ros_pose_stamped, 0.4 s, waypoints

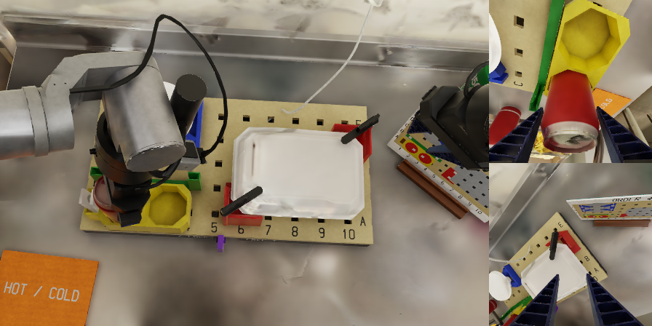R 425 -254 241, 33 11 -94, -59 -76 -29, 39. L 345 203 127, -9 25 -97, -94 -35 0, 75. Camera 149 13 857, 34 -2 -94, 5 -100 3
right_pose: {position: {x: 0.4255, y: -0.2542, z: 0.2407}, orientation: {x: -0.927, y: 0.332, z: -0.137, w: 0.108}}
right_gripper: {position: 0.0392}
left_pose: {position: {x: 0.3450, y: 0.2029, z: 0.1267}, orientation: {x: -0.814, y: 0.566, z: 0.108, w: 0.076}}
left_gripper: {position: 0.0753}

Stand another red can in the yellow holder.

right_pose: {position: {x: 0.4254, y: -0.2540, z: 0.2412}, orientation: {x: -0.927, y: 0.332, z: -0.137, w: 0.107}}
right_gripper: {position: 0.0403}
left_pose: {position: {x: 0.3453, y: 0.1979, z: 0.1517}, orientation: {x: -0.814, y: 0.565, z: 0.109, w: 0.075}}
left_gripper: {position: 0.0748}
